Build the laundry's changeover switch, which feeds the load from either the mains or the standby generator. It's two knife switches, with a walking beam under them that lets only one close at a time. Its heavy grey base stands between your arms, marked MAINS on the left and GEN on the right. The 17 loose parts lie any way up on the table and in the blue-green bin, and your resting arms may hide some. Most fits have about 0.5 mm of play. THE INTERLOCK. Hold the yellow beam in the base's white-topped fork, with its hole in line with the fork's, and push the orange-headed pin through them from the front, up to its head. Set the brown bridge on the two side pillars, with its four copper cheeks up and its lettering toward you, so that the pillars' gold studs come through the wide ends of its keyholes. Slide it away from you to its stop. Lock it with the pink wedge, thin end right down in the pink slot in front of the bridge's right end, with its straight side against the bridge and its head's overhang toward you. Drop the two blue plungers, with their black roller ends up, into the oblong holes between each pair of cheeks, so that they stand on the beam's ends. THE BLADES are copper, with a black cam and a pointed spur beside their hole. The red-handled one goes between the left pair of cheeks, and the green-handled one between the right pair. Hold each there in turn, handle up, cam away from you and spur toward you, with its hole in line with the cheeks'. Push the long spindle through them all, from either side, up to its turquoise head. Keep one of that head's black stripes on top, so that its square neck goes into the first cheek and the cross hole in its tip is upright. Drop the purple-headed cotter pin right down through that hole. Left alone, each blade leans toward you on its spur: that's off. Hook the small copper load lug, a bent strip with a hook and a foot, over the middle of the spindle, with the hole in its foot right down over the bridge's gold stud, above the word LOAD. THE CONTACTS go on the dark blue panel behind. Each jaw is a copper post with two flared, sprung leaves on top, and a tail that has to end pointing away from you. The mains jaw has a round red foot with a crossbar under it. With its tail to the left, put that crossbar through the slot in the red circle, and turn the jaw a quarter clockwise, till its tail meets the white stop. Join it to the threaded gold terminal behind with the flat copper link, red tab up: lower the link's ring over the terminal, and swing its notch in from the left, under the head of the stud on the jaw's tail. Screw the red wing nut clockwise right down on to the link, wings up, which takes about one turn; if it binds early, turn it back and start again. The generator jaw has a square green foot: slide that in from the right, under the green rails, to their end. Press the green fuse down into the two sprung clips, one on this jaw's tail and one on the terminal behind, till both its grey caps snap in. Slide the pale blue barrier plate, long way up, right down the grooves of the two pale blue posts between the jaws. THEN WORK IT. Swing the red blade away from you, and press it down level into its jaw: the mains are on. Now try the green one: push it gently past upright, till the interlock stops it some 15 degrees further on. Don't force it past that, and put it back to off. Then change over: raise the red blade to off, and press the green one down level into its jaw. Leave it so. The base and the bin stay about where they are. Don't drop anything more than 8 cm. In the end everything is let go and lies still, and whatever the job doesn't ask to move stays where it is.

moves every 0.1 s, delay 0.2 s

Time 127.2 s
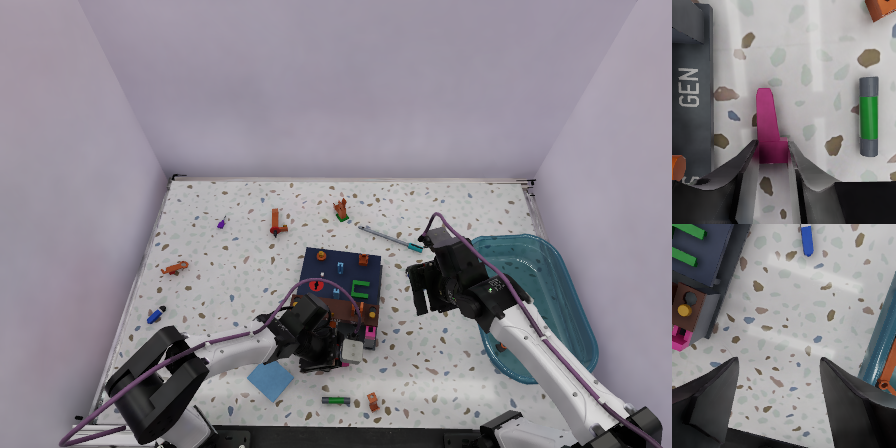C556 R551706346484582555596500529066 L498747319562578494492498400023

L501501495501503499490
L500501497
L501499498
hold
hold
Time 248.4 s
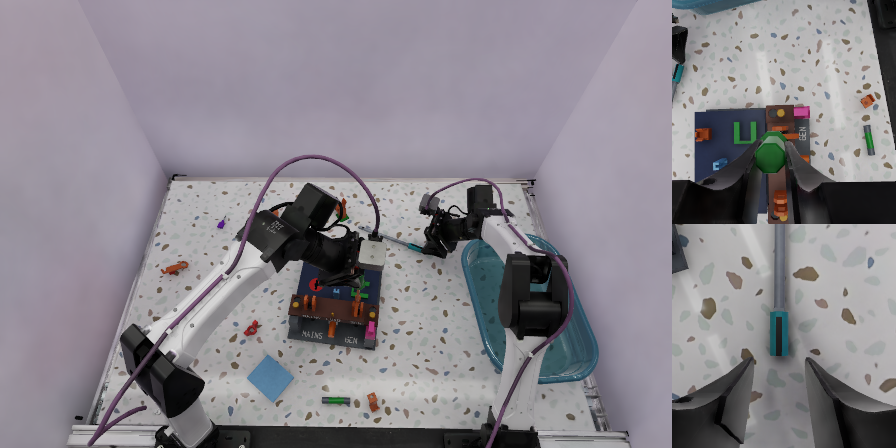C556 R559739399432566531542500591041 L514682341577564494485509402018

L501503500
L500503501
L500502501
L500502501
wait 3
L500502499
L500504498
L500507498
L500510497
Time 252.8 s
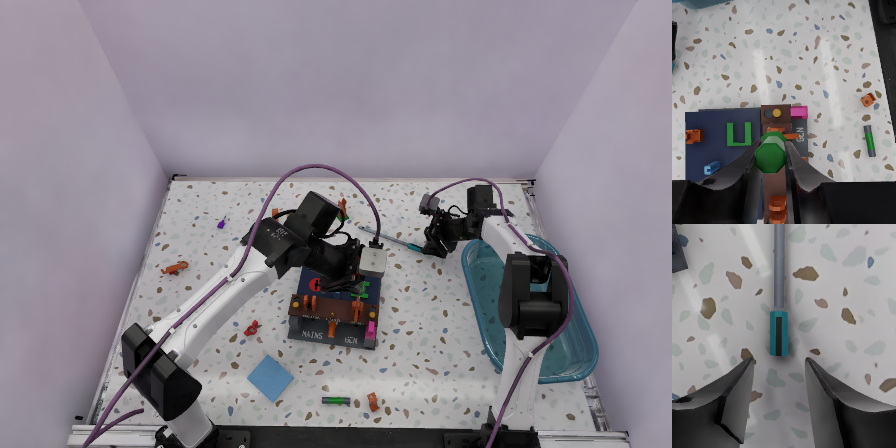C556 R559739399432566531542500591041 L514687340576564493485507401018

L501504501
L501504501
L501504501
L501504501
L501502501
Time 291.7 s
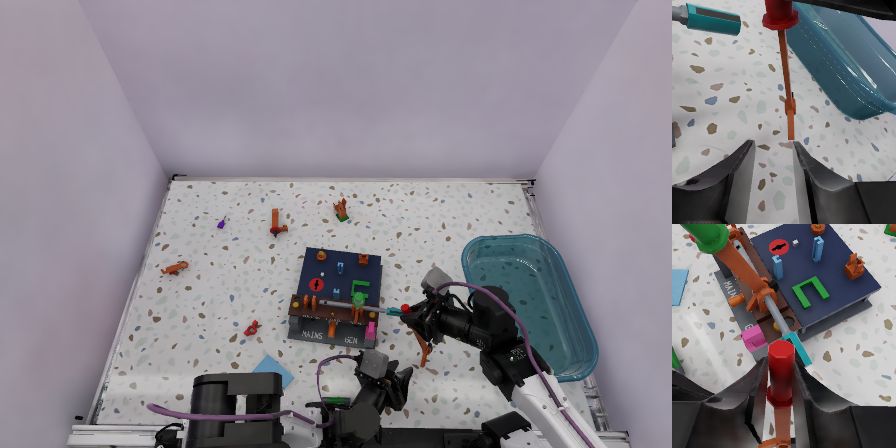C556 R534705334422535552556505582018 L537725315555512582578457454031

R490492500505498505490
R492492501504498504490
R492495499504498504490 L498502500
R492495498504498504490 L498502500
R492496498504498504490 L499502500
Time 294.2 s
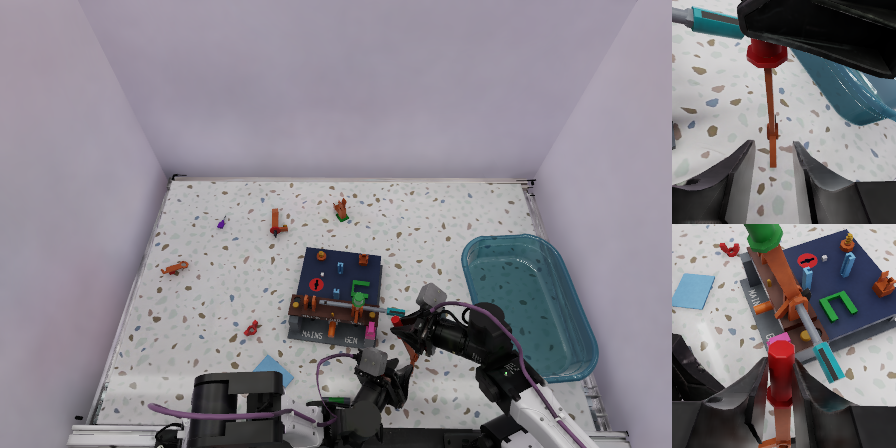C556 R529706330416527548550504586018 L537725316554512583578456456031

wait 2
L502499507501500500500
L504499513
L505499513
L506500514
L506500511
L507501510
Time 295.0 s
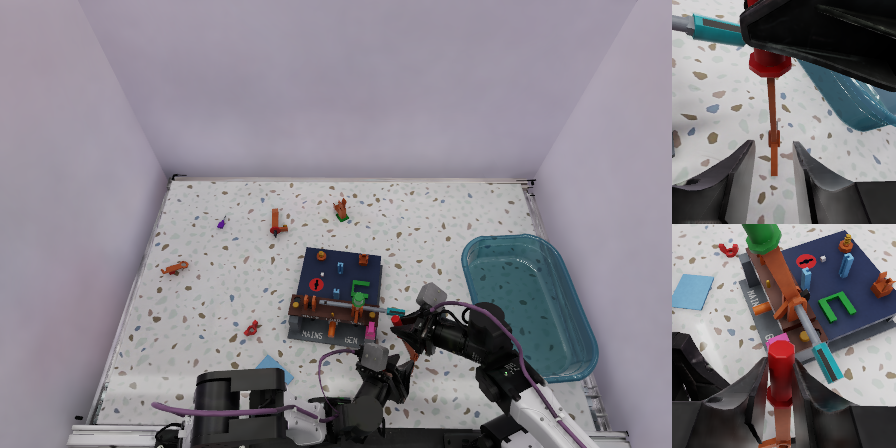C556 R529706330416527548550504586018 L537725319553512584579455457031

L506501509502501500500
L506500508
L506499508
L505497507
L505495508
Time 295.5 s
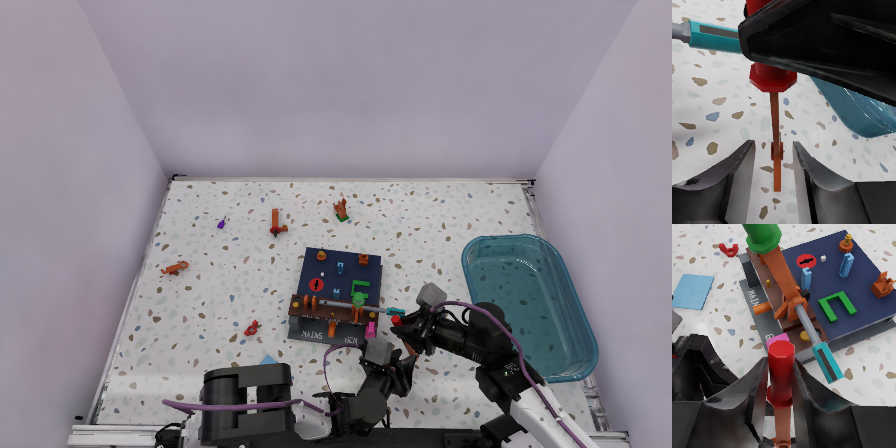C556 R529706330416527548550504586018 L539727322553512584579457457031

L504496507
L504497505
L502497504
L502497503
L502497502
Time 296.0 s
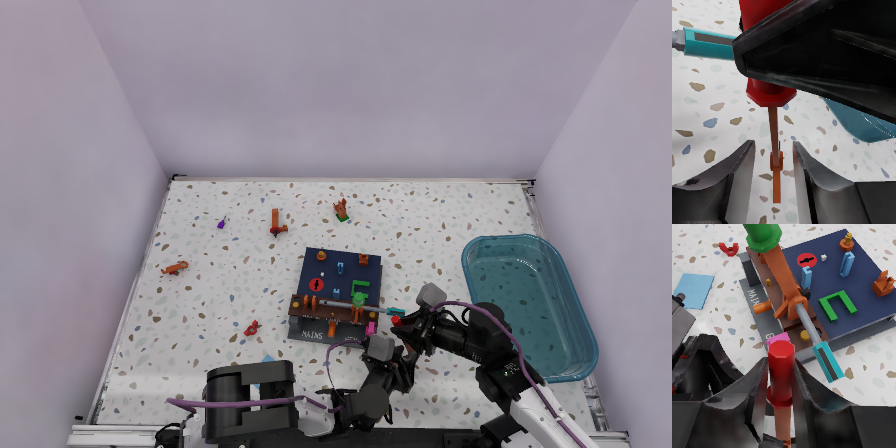C556 R529706330416527548550504586018 L540727323553512584579456457031

L501497502
L501497502
L501497502
hold
hold
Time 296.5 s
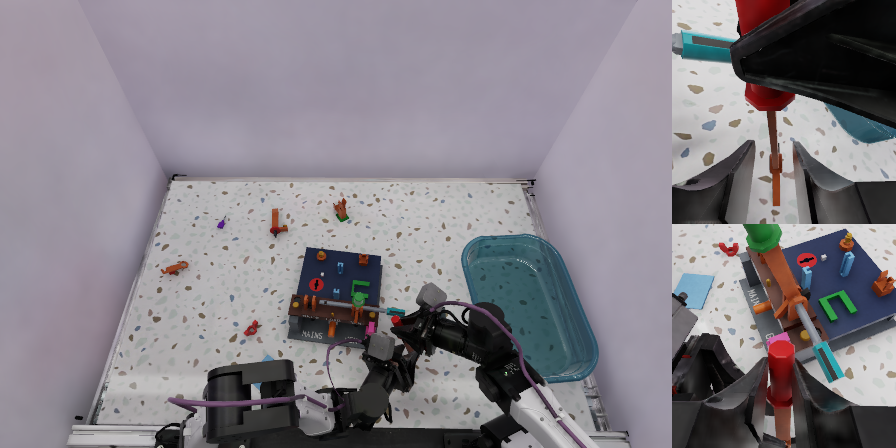C556 R529706330416527548550504586018 L541726324553511584578456456031

hold
hold
hold
L500501499499500500468
L500501499499500500468
L500501499499500500479
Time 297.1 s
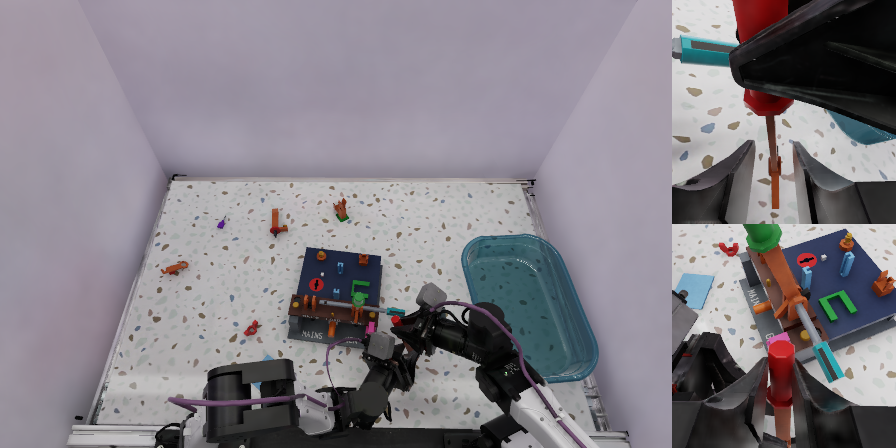C556 R529706330416527548550504586018 L541726324553510584578456456021

hold
hold
hold
hold
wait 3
R500500500500500500516
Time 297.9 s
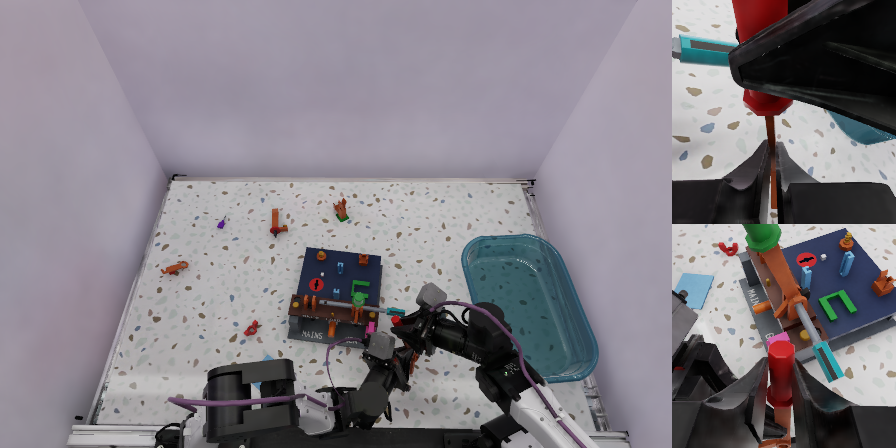C556 R529706330416527548551504586018 L541726324553510584578456456005

R500500500500500501516
R500500500500500501516
L500498500
L500496500
L500495500
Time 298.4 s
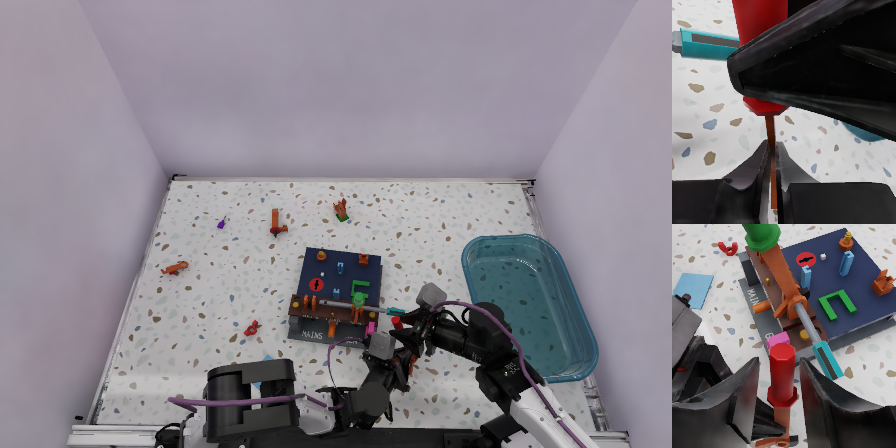C556 R529706330417527548551504586033 L541727324553512584579457456005

L500496500
R506499497 L500496500
R510499494 L500496500
R513500492 L500496500
R512503493 L500496500
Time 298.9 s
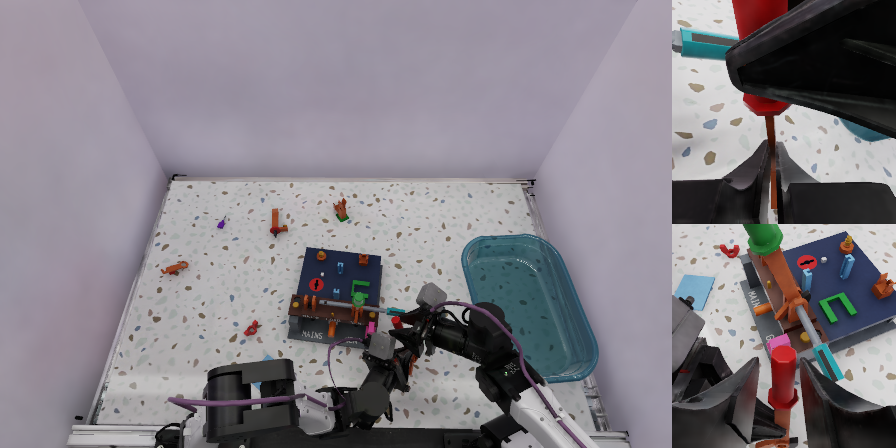C556 R529705330416526547550504587033 L541727324553512584579457456005

R510507492496500497500 L500497500
R509509492496499497500 L500498500
R511509492496500497500
R512506493497500497500
R511505493498500497500
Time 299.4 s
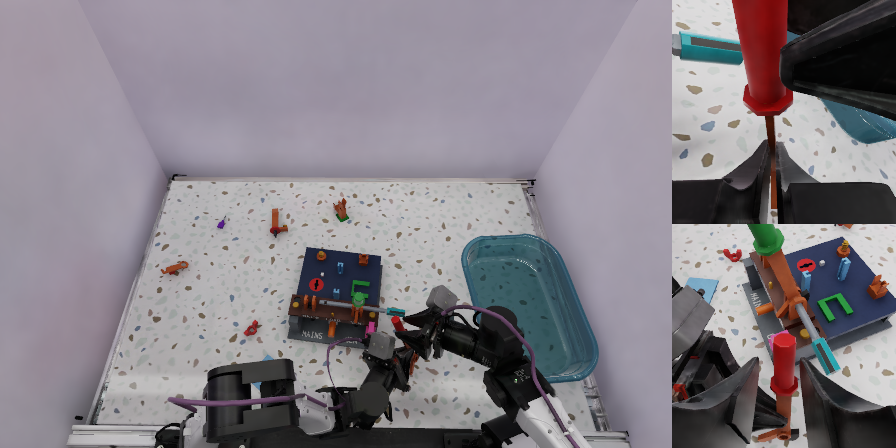C556 R532703328416524548550504586033 L541726324553511584578456456005

R508505493498499497500
R506504495499499497500
R504505496498499497500
R503504498
R503503498
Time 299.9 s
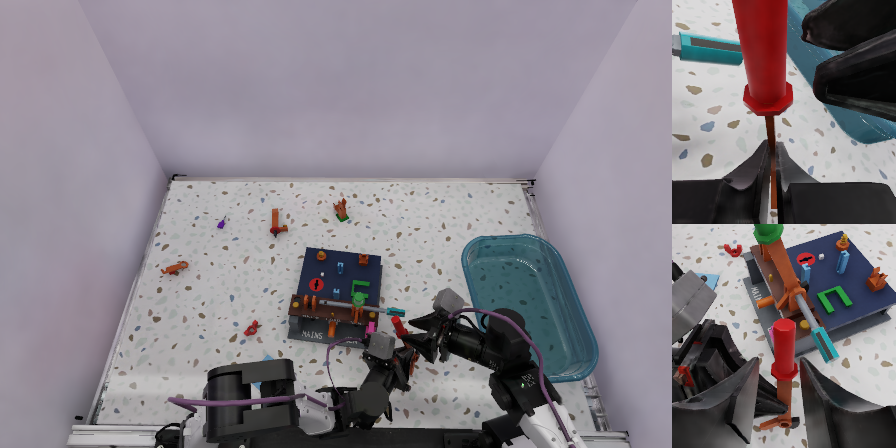C556 R535703326416525548550504586033 L541726324553511584578456456005

R503502499
R503502499
R502501500
hold
hold
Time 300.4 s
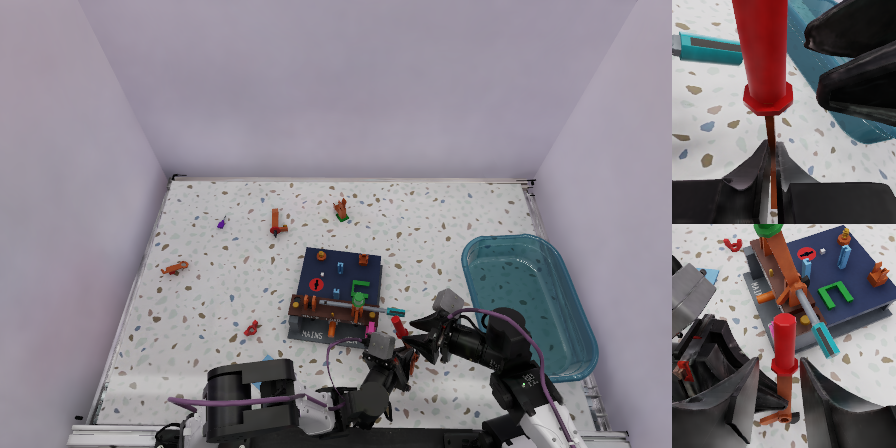C556 R535703326416527547550504586033 L541726324553511584578456456005

hold
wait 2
R504499502499503500500
R508499505497507499500
R515498509494513497500
R521497513491518496500
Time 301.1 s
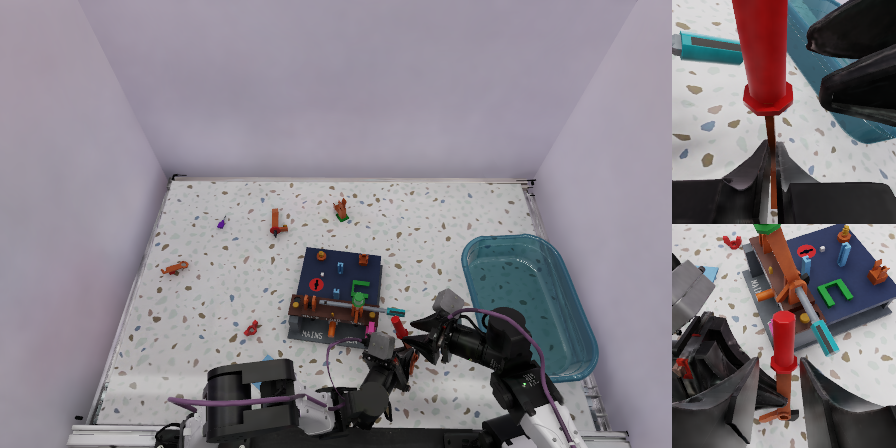C556 R536703326417527548551504586033 L541726324553511584578456456005

R528499515488522495500
R532503515485525494500
R534507513483526494500
R535510511481526494500
R537511509480526494500
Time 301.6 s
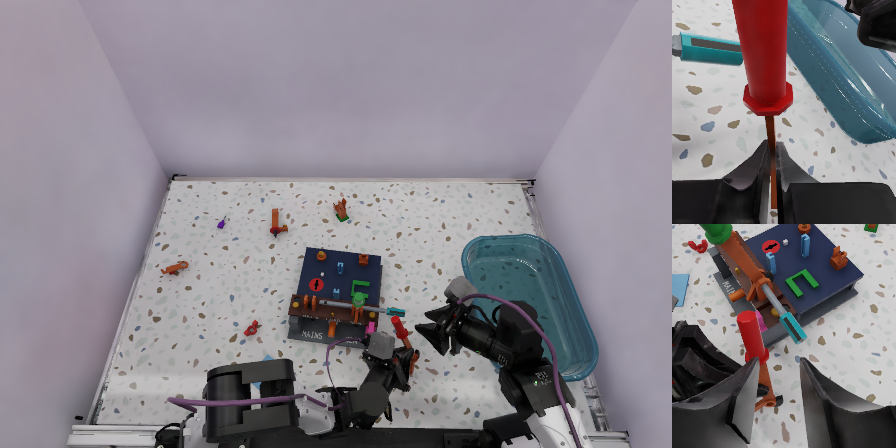C556 R544699331430535562568506573033 L541726324553511584578456456005

R538510506481527493500
R538509502481527493500 L498498500
R539509499482527493500 L497495500501500501496
R541508497482527493500 L494489500
R542508494482527493500 L492485500502499501496
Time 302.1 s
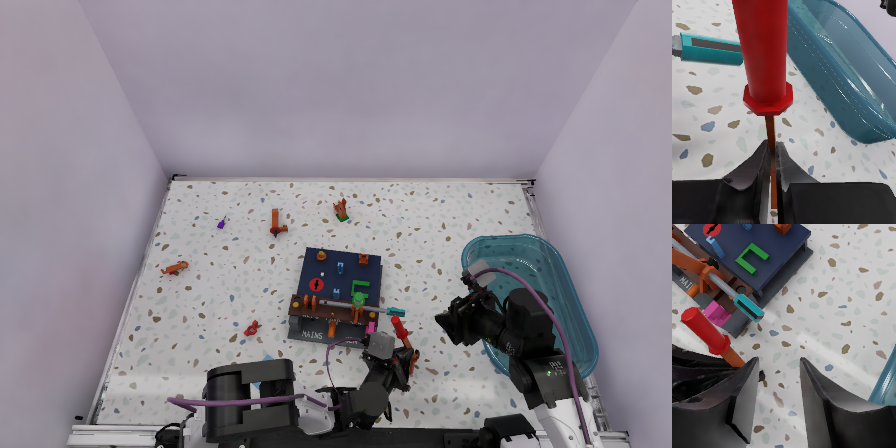C556 R556698334452551571586511550033 L541725324553511584578455456005

R542507490482527493500 L485484499503499504496
R541507487482527493500 L479485499504499507496
R540505485483526492500 L470486498505499510496
R539505483483526492500 L463485498506498513496
R531506485486521494500 L469490499505498512496
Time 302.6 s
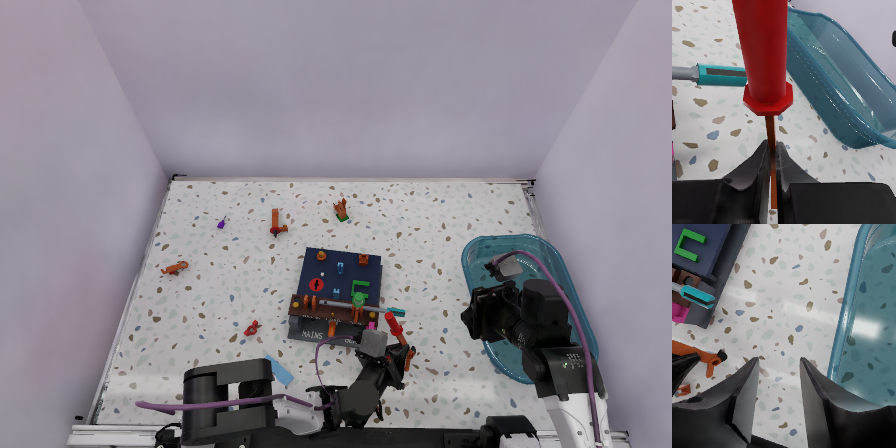C556 R570696332477566572597510522033 L535717323554508584577456454005

R528506485487519494500 L467491499506497512496
R526506485488517494500 L465494499506497513496
R526503485488518494500 L457496498506497515496
R521503488491515495500 L468496498505498512496
R518504490492513496500 L469493502506497511496
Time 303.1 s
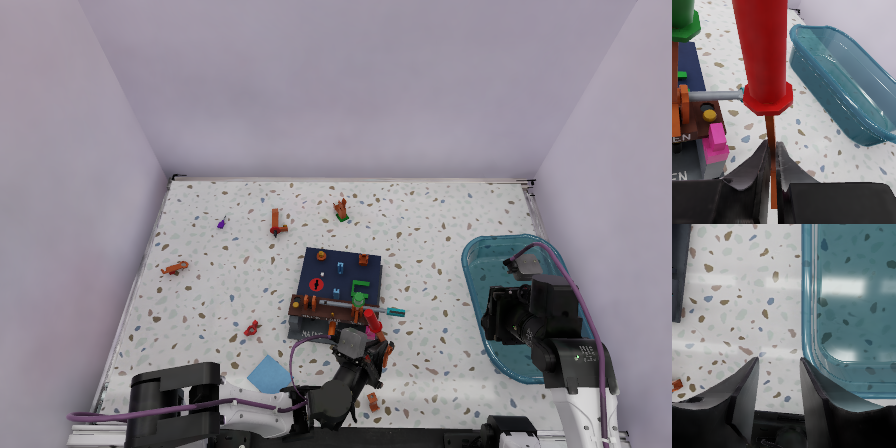C556 R579695328495575566600505502033 L522709322552507585581466453005

R516504492492512497500 L468495505506496512496
R517502494492512497500 L460497507507494514496
R514502496494510498500 L469496507506495512496
R507502498496504498500 L472494517506491511496
R500502499499498499500 L474496526505489513496
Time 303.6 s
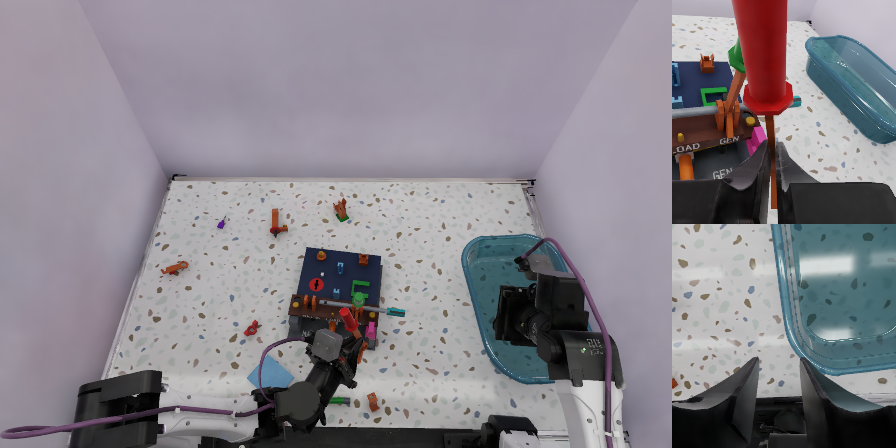C556 R584694326503580560600502492033 L509701322550502587584472453005

R495500502501494499500 L471495533505486514496
R495500502501494500500 L477495526504489511496
R492500504502490499500 L478491526504489511496
R490500507502487499500 L479489528504488511496
R488500509503484499500 L475485535505485512496
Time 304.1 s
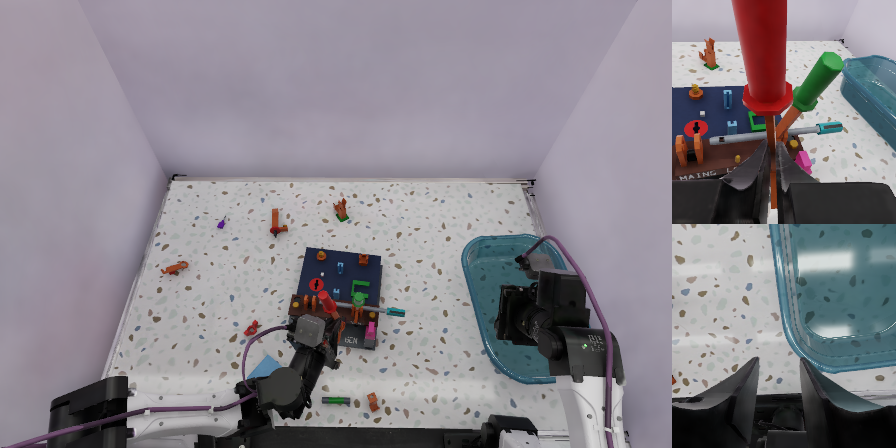C556 R583695326501580560600502495033 L500697331538500592591481462005

R489500509503487499500 L481485528504488509496
R487501511503485499500 L480483527504488508496
R485502513503483499500 L478483526504488506496
R484503514503481499500 L474480530505486505496
R480503516504478499500 L481495524503489505496
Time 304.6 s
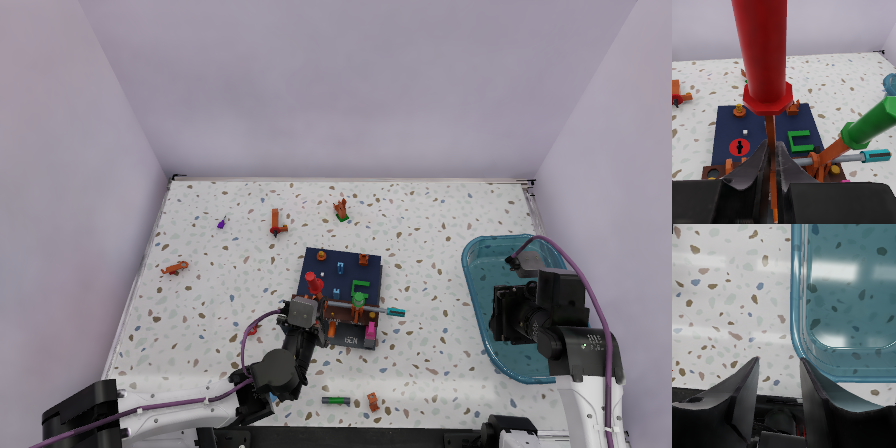C556 R579694327492579561599502511033 L491693341524498597597491476005

R477503517504475498500 L490511517502493505496
R474503517506472499500 L499524510500496506496
R473504517506471499500 L502537507498498508496
R473504517508471500500 L501531505497498507496
R471505516509470500500 L501517504499498504496
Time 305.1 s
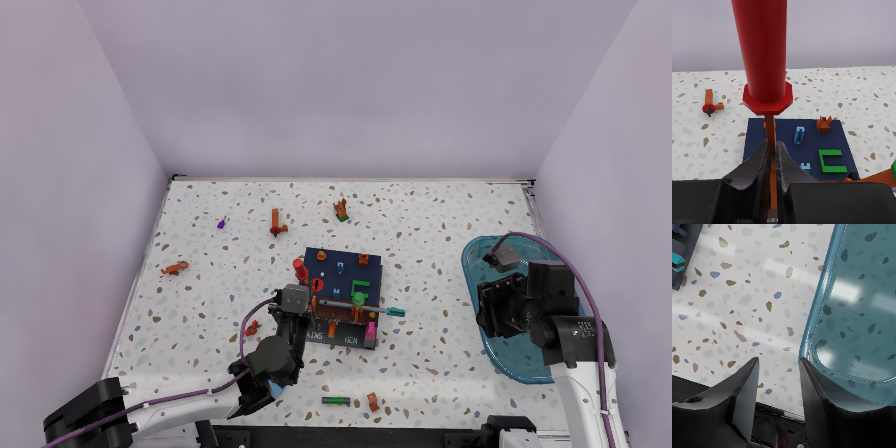C556 R573695332476577559593500537033 L486696347515498599599496485005

R470507515509470500500 L500505504
R469511514509470500500 L500504504
R469516512509470500500 L501506504
R469518510509471501500 L501508504499499503496
R469518508510471502500 L500507503499499503496
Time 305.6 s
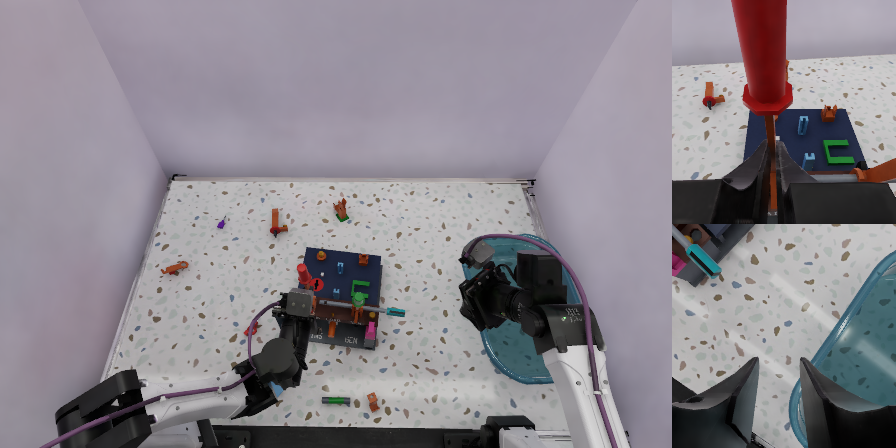C556 R564696337457572554575495566033 L486698347515498599599497485005

R468518507511471502500 L499503502
R467520506511471503500
R467520504511471503500
R467520502512471504500
R467519500513471504500
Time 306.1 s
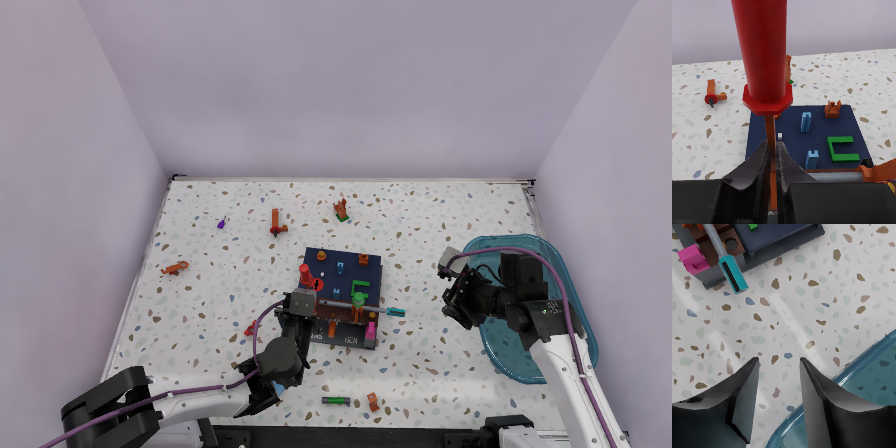C556 R554701340440566546551488585033 L486700348514499599599500486005

R466519498514472505500
R466518497515472505500
R469520499511478504500
R474521500508484503500
R478521501504489502500
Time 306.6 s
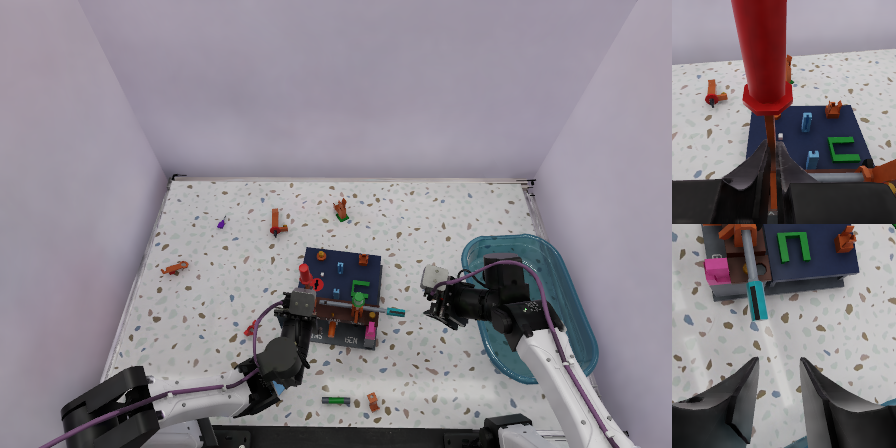C556 R545706340426557535525475594033 L486700348514499599599500486005

R484519499502493502500
R486517498500495502500
R488516495498496501500
R487517493497496501500
R488518492495496501500
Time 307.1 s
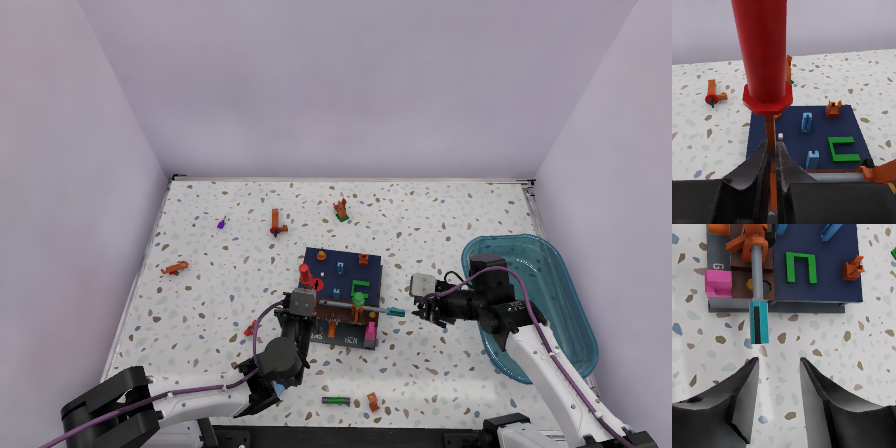C556 R540709342423555532518470594033 L486700348514499599599500486005

R489520491495497501500
R490520491494498501500
R491518490494498501500
R493515491494499501500
R495514492495499500500
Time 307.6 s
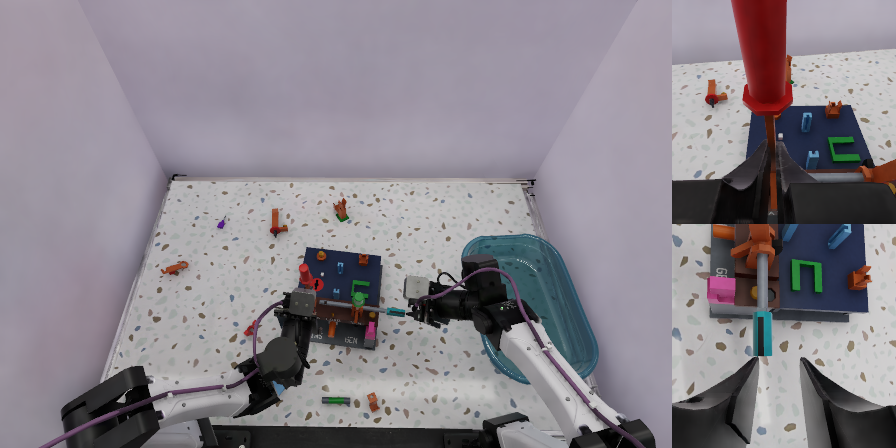C556 R537712342421555529515470594033 L486700348514499599599500486005

R496513491495499500500
R496513491495499500500
R496513491495500500500
R497512492495500500500
R498508495496500500500
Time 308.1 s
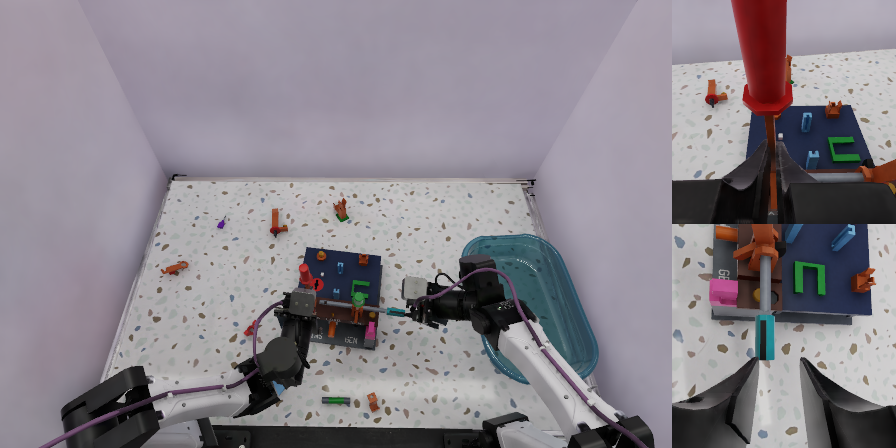C556 R536713341421555528514472595033 L486700348514499599599500486005

R500503499
hold
hold
hold
hold
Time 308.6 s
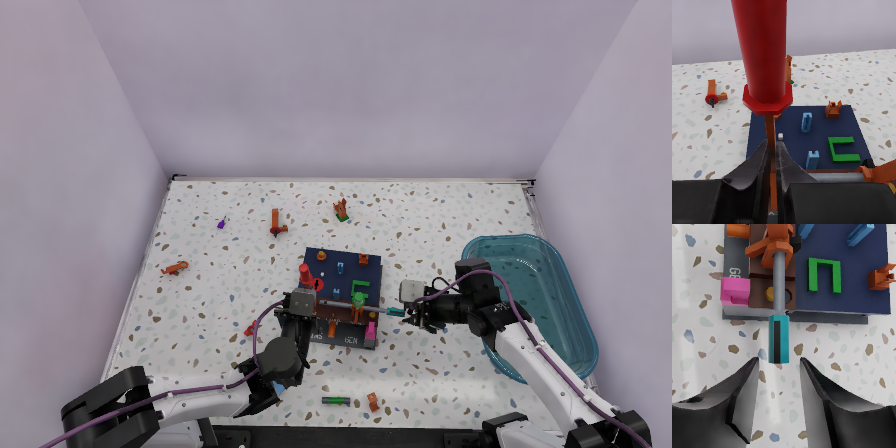C556 R536715340421556526514476596033 L486700348514499599599500486005

R495502501505500501500
R491505501509500501500
R488507501512500501500
R489502504513501501500
R492496511512502501500
R493496511508502501500
R494498511505503500500
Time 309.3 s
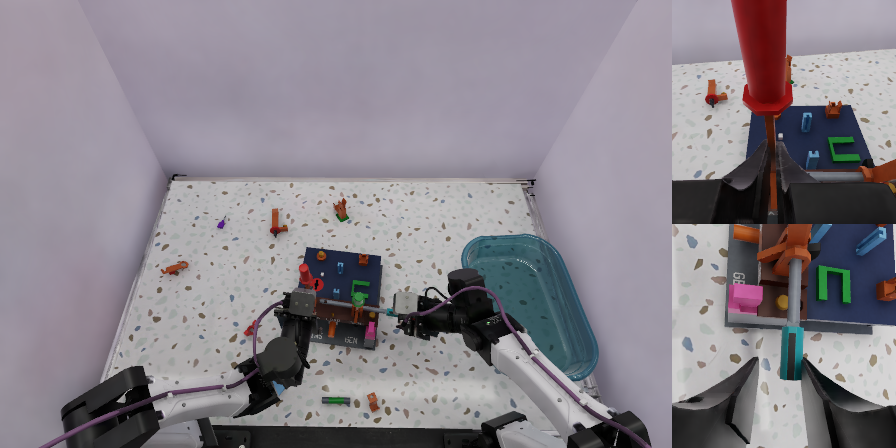C556 R532719338420553528512468594033 L486700348514499599599500486005

R495501509503503500500
R496504507502502499500
R498505506501502499500
R499503506501502499500
R500502505501502499500
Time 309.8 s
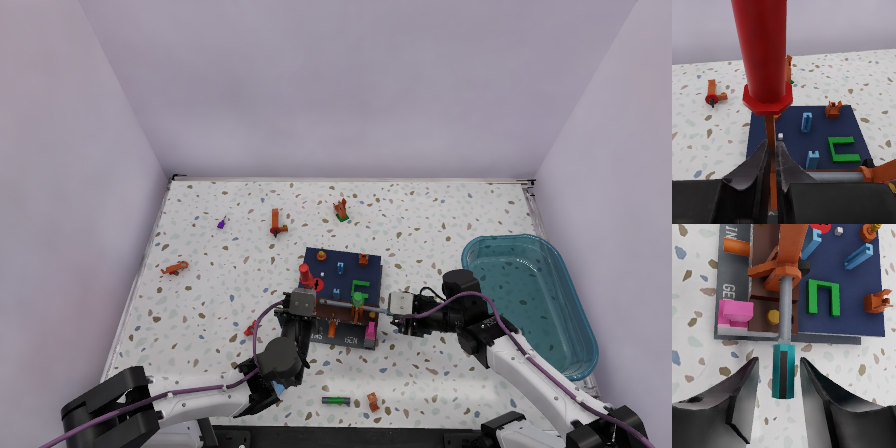C556 R529719340419551530513465593033 L486700348514499599599500486005

R501501504502502498500
R501501503502502498500
R501501503
R502501503
R502501502
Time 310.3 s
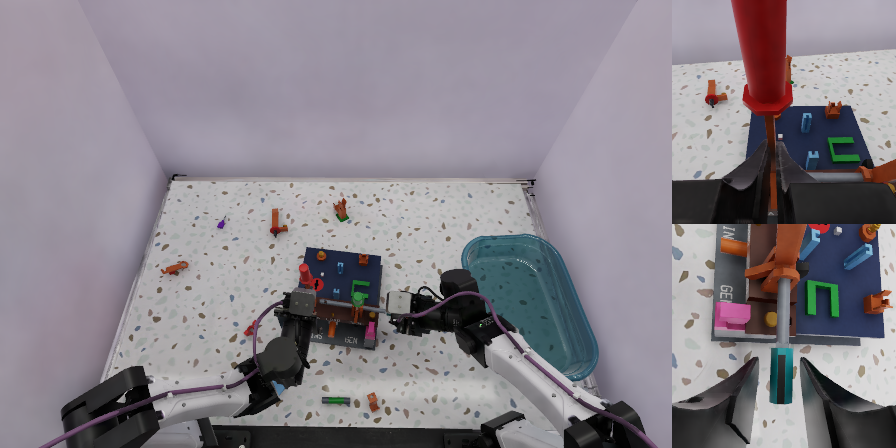C556 R529719341420551531513465593033 L486700348514499599599500486005

hold
hold
hold
hold
R500499500500500501467
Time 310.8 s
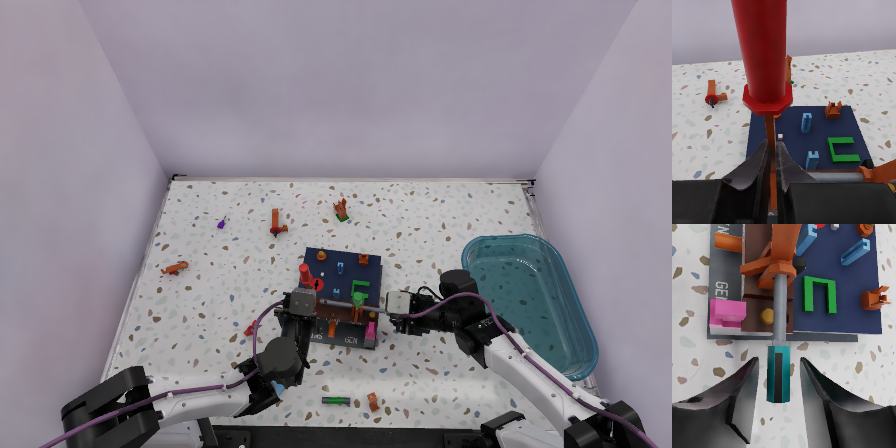C556 R530720342421552532514464592033 L486700348514499599599500486005

R500499499500500501467
R500499499500500501478
R500499499500500500484
R500499499499500500484
R500499499499500500484
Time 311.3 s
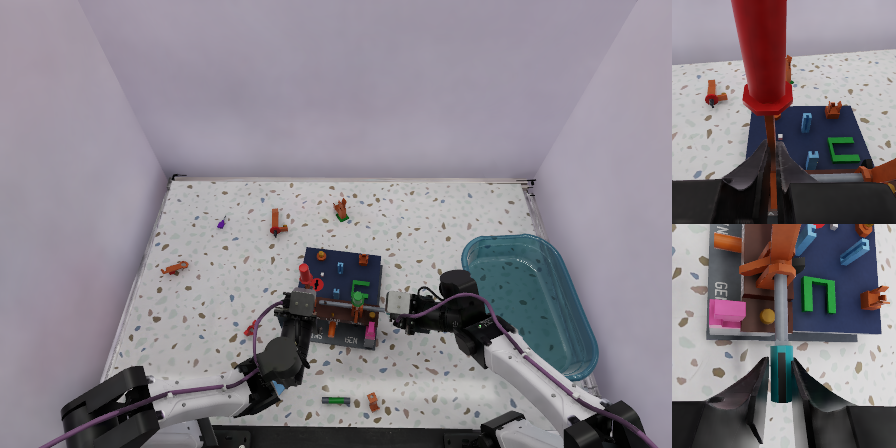C556 R530720342421552533514464592017 L486700348514499599599500486005

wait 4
L500503501
L500505501
L499507501
L499507501
L499504500
L498503500
L498502499
